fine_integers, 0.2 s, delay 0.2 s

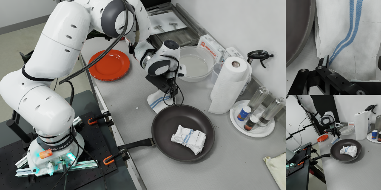R 554 128 63, -3 -3 -100, -27 96 -2, 81. Camera 105 -470 1064, 27 52 -81, 89 -46 0
55437,12795,6293,4310,-30818,453,8133

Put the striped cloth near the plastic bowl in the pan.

55962,13138,5546,4073,-31159,75,3874
